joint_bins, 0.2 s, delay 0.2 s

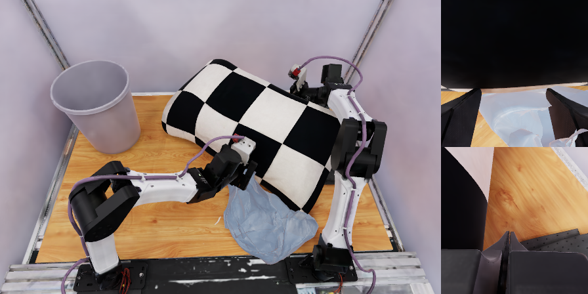R joints -8 129 110 -31 -50 -45, 558 -271 131, 52 70 -49, 81 -58 3, 0. L joints -57 105 60 14 -17 -7, 304 -83 93, 68 -54 -50, -63 -78 -3, 70. Camera -147 0 868, 57 -2 -82, -3 -100 1

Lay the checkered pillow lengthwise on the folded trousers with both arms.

128 129 129 128 129 128 0 128 128 128 128 127 127 206
